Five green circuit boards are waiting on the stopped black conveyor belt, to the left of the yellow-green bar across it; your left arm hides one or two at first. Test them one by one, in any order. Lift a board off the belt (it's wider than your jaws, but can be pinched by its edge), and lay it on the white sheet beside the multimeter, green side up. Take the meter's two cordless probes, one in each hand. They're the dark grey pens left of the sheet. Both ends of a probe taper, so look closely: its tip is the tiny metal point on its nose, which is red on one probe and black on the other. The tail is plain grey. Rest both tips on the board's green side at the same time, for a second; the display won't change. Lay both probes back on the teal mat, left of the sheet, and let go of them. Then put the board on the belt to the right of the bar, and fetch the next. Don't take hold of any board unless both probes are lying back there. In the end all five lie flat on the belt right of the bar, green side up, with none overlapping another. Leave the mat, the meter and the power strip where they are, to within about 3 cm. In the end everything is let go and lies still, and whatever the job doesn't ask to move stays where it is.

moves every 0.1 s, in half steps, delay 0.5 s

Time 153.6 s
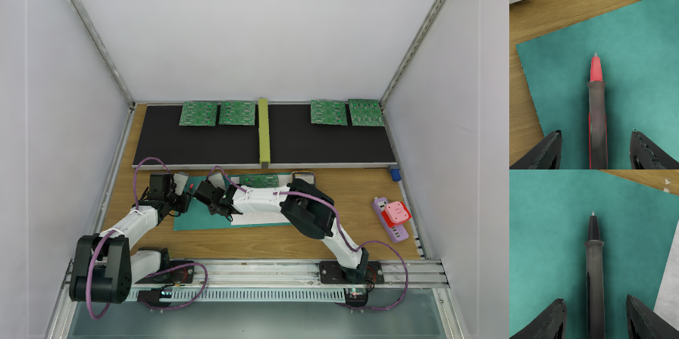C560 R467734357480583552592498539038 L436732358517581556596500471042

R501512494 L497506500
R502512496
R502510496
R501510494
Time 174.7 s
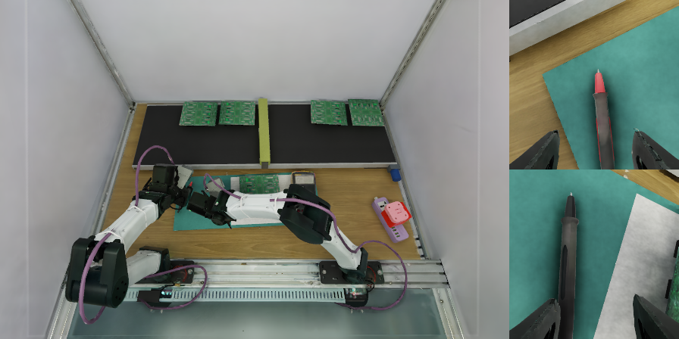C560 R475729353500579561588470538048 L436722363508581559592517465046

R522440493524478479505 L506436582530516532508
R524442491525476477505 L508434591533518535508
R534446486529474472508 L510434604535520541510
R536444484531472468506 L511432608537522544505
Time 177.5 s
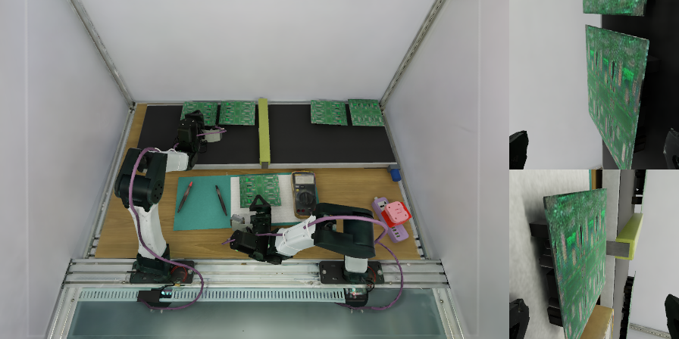C560 R503722345494532594498405532088 L445710429502534594500594466085

L496496514501498502500
R497496502 L496492514
R495496504 L496488514
R494496502 L496486514
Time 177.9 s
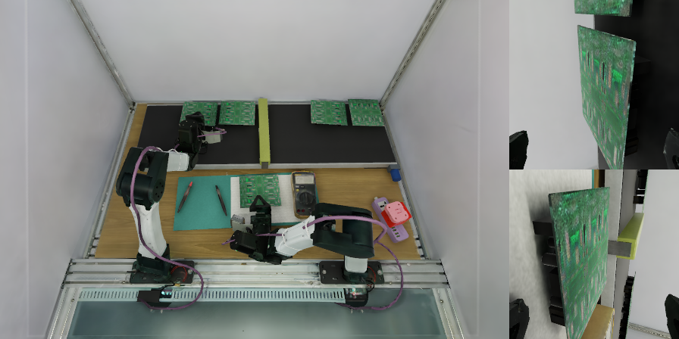C560 R504723345495533594496405532088 L445712429502535594500594465085

R494494502 L496486514
R493494501 L496486514
R493496501 L496486514
R496498501 L494486512
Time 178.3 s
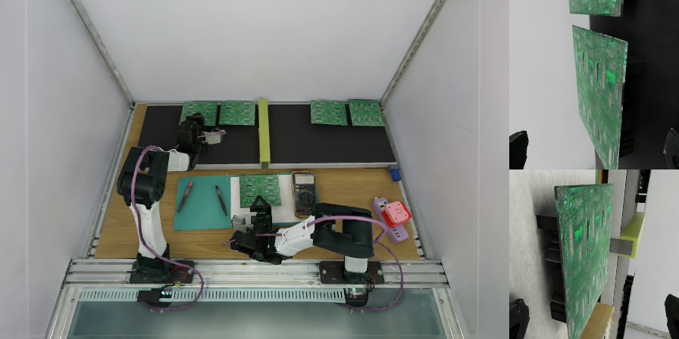C560 R505723345495533594494406533088 L445714429502536593500593464085

L495490509
L495498504
L496502501
L497504500
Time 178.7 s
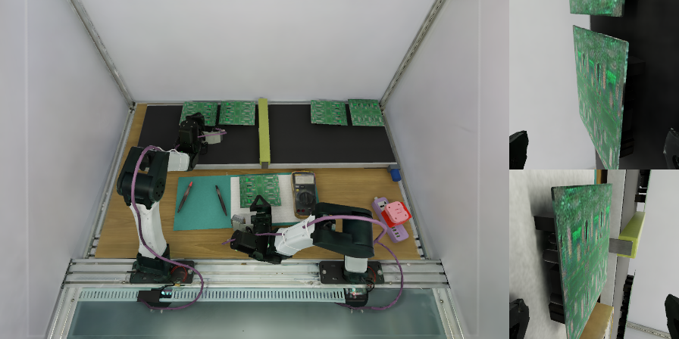C560 R504723345495533594495406533088 L445713430502535594500594465085

hold
hold
hold
hold
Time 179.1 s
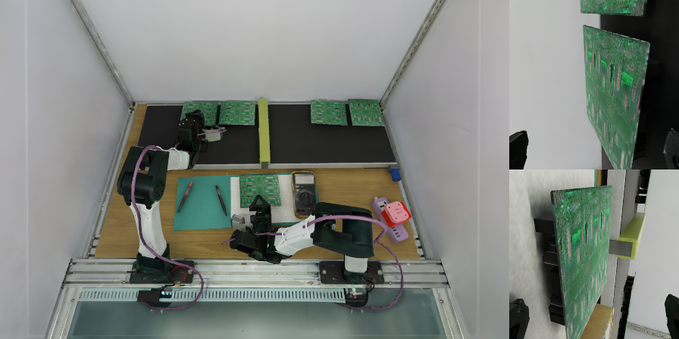C560 R504723345495533594495406533088 L445711431502534594500594466085

R493502508499498506500
R488504517500498510500
R489504524499498508500
R494508525
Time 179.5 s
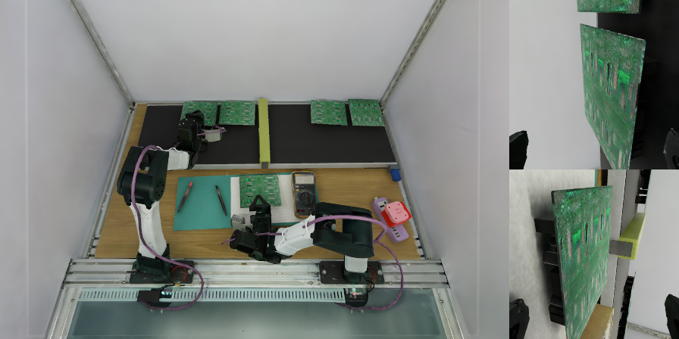C560 R504723345495533594495406533088 L445712431501535594500594465085

R500512516
R501516512
R503518510501498494500
R506520511499498493500
R513518510498500491500
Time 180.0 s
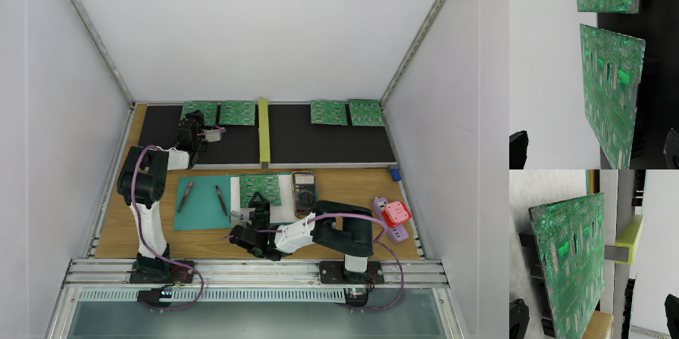C560 R502721348494533594500406533088 L445712431501535594500594465085

R516512508499500488500
R514512502498500491500
R512512499498498491500
R510512497498498494500
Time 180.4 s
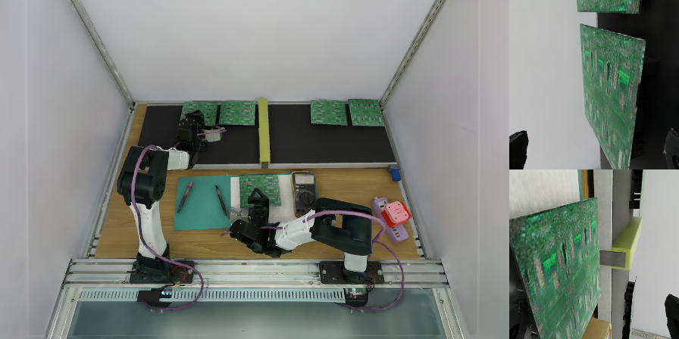C560 R501721351493532594501405533088 L445712431501535594500594465085

R510512497
R510512497
R510512497
R512512496
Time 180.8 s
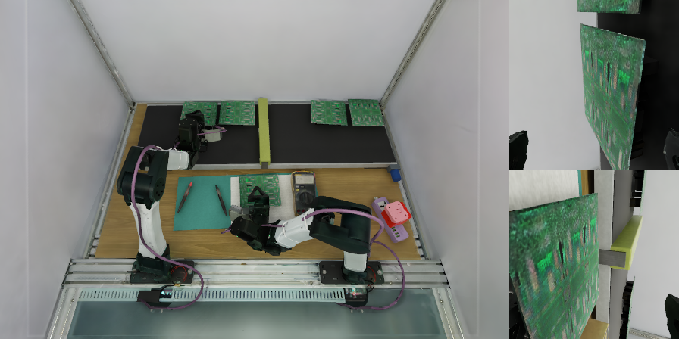C560 R502721353494533594499405533088 L445712431501535594500594465085

R510510497
R506506498
hold
hold
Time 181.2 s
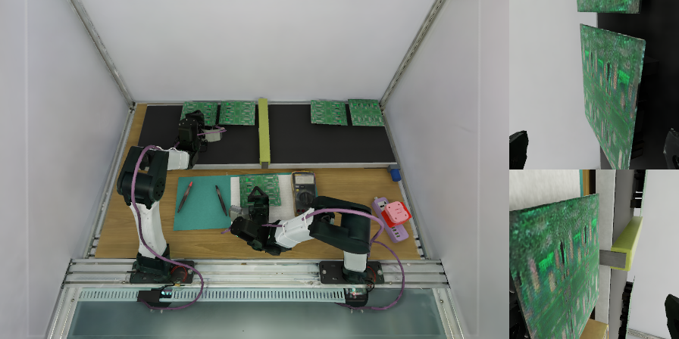C560 R502722353494533594497406533088 L445712431501535594500594465085

hold
R500500500500500500460
R500500500500500500460
R500500500500500500460
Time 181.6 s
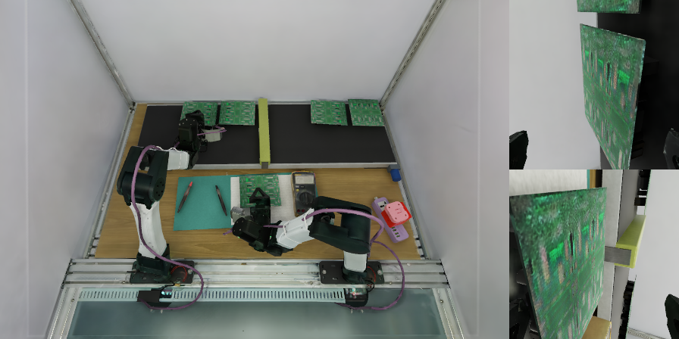C560 R503723352494534594496406533088 L445712431501535594500594465085

R500498500502502499460
R500498500502502499460
R500498500502502499476
hold
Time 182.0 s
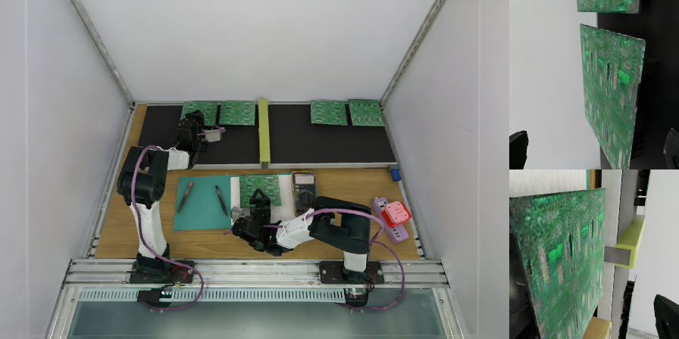C560 R503723352494534594496406534061 L445712431501535594500594465085

hold
hold
hold
R506492495498500491498
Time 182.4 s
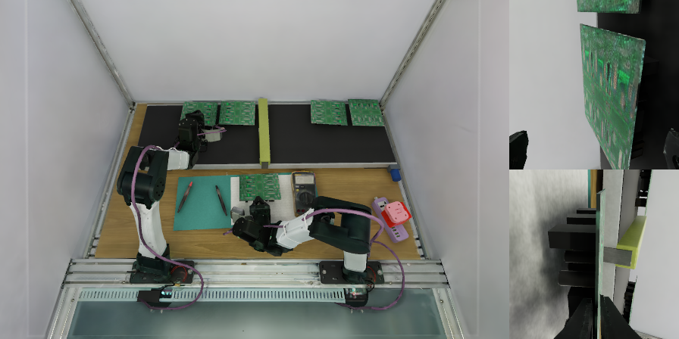C560 R503723352494534594496406534004 L445712431501535594500594465085

R511484491498500484498
R517462486497500480498
R526442482496500475498
R527420486496500478498
R515400490499500488498
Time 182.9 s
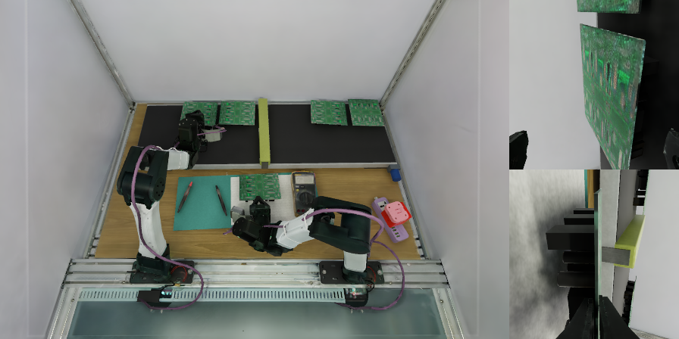C560 R503723352494533594497406533003 L445712431501535594500594465085

R502402493
R488400501504498512498
R479402506502498519498
R473402511503496523498
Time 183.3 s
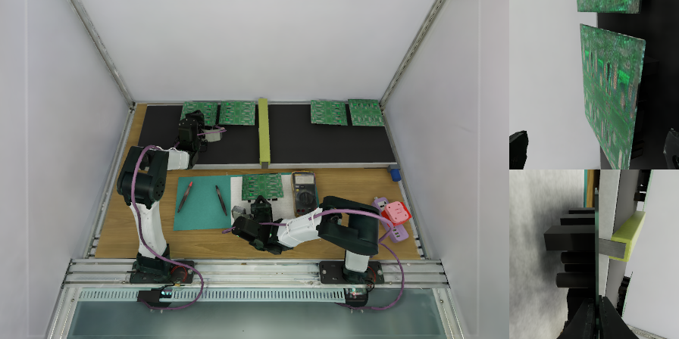C560 R507718351499537593486408536003 L445712431501535594500594465085

R470398533505494529498
R475400553509492534498
R482414558510492533498
R486430572511492530498
